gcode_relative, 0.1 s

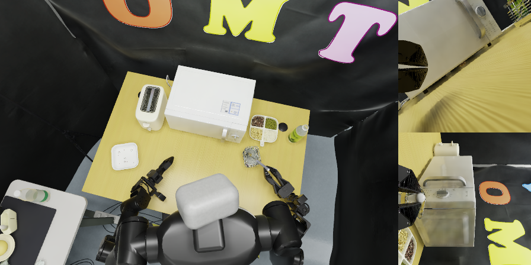R 260 -341 141, 85 52 7, 52 -86 1, 13. L 383 149 62, 70 -69 -19, 30 52 -80, 0. Camera 72 7 1415, 31 -2 -95, -10 -99 -2

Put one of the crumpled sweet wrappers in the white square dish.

T1 G91 G1 X-5.3 Y-6.1 Z15.5 A0.0 B-0.3 C-0.5 S0.0
